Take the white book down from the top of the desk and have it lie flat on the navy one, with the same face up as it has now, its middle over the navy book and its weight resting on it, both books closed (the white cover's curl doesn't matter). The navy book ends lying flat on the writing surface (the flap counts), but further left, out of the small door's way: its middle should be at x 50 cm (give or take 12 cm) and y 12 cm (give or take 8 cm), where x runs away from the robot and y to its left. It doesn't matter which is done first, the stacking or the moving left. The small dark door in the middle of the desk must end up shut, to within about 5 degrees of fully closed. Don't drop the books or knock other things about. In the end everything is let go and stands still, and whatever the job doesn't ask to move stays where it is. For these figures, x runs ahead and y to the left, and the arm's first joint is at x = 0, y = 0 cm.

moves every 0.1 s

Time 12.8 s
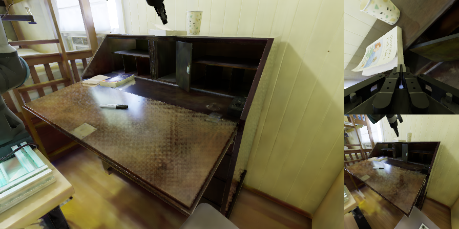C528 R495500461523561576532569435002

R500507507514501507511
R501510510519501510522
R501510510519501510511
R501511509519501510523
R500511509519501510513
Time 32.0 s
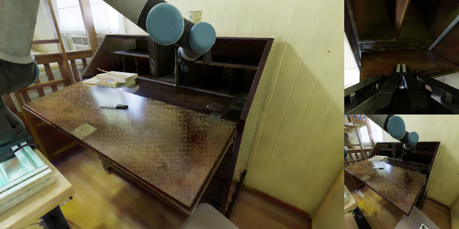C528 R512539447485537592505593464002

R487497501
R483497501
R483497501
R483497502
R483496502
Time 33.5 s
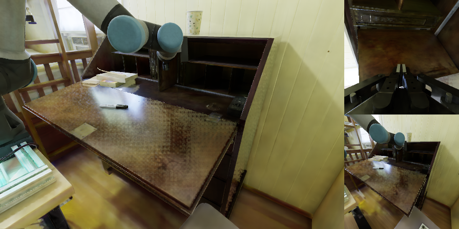C528 R493539454490537592504593463002

R489497511500502499499
R489497513500503500499
R489497514500503500499
R488497515500503500499
R488497515500503499499
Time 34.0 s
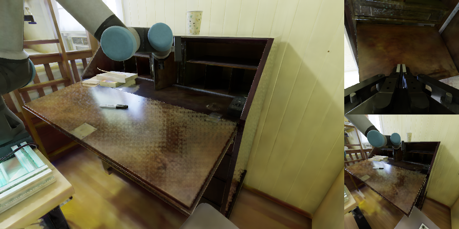C528 R489539460494537593502593463002

R488497515500503500499
R489498514500503500499
R492499510
R493500511500502500499
R494501513500503500499
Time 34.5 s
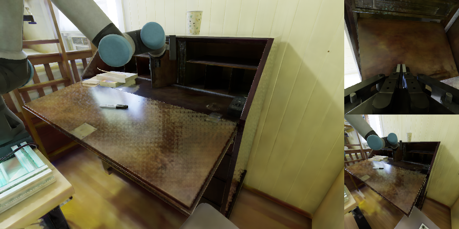C528 R485538465498537593501593463002

R492501516499504500499
R493501516499504500499
R493500516500503500499
R493501516500503501499
R493501515500503501499
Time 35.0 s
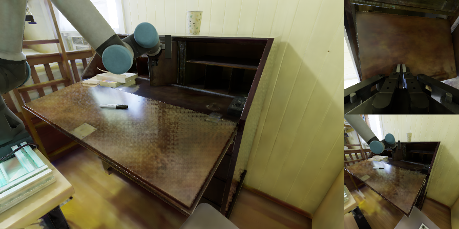C528 R483538472503537593499593463002

R493501516500504500499
R494501516500503500499
R494501517500503500499
R494501516499503500499
R494500517500504500499
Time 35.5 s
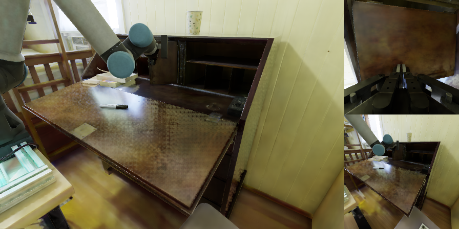C528 R481538479509537592497593463002

R495500517500504500499
R495500517500504500499
R497500511
R499499510
R500499511500502500499
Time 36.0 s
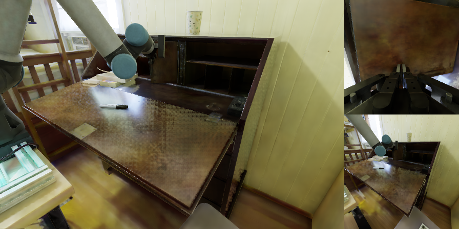C528 R480538485513538592495593463002

R500499514
R500500513500503500499
R501500511
R500500510
R500499509500501500499
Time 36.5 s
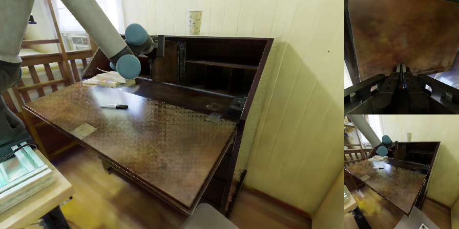C528 R480538490515538591494593463002

R500499509
R500499508500502500499
R500499507
R500499506
R500499506500501500499
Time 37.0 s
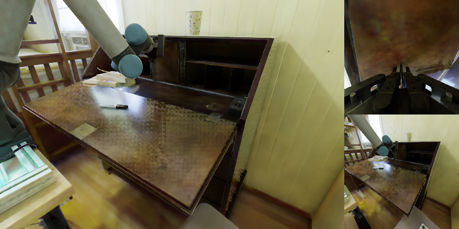C528 R480538492517538591493593463002

R500499506
R500499505
R501499505
R500500504500501499499
R500500504
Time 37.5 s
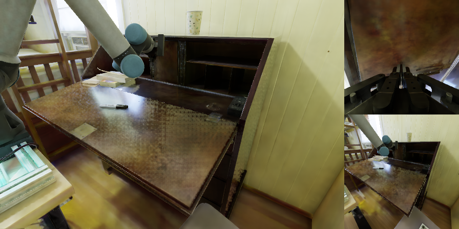C528 R481538494518538591493593463002

R500500503
R500499504
R500499504
R500500504
R500500503500501500499
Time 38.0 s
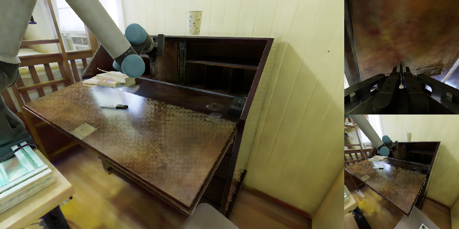C528 R481538495519538591493593463002

R500500504
R500499504
R500500504
R500499503
R500500502
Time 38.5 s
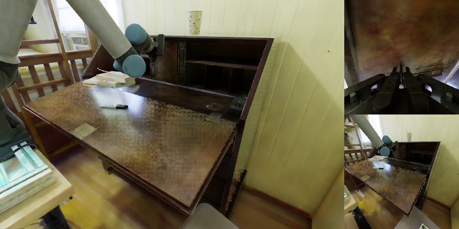C528 R482538496520538591492593463002

hold
hold
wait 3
R497498495500501500529
R495497490500501500529
R493497486500500500527
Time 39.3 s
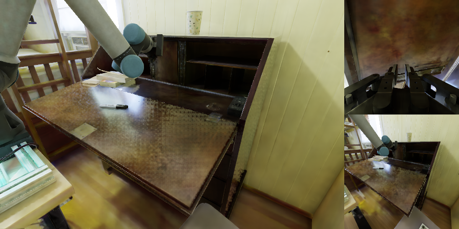C528 R480538495520538590492593463021

R493497486500500500515
R493496486
R495496489
R497493489501500500540
R497490489500500500540
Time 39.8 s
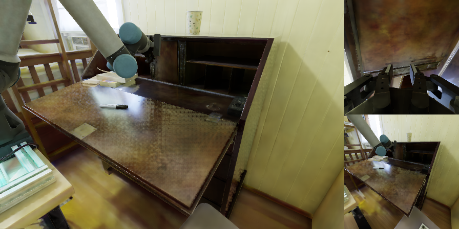C528 R478537490520538590491593463038

R497486488500500500540
R497486488500500499540
R497486488501500499530
R496487487500500500518
R496486487500500500507
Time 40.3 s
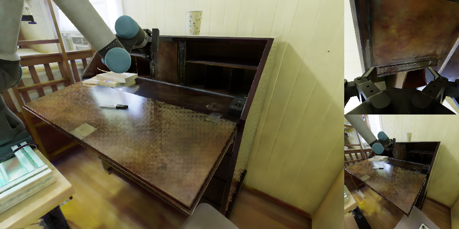C528 R476531485520538591492593463085

R497491491
R499495496
hold
hold
hold
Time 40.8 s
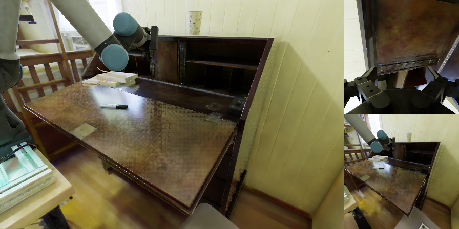C528 R476530483520537591492593464085

hold
hold
hold
hold
hold
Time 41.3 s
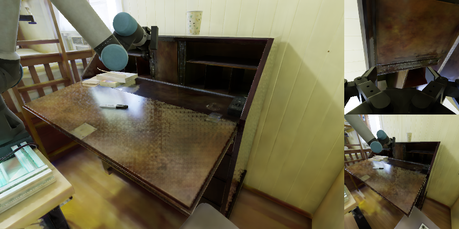C528 R476530483520537591492593464085

hold
hold
hold
hold
hold
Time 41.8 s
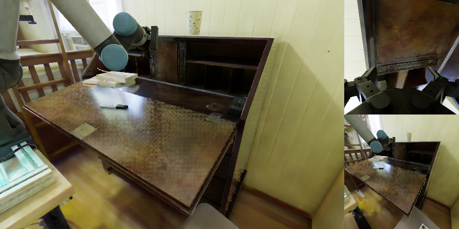C528 R476530483520537591492593464085

done
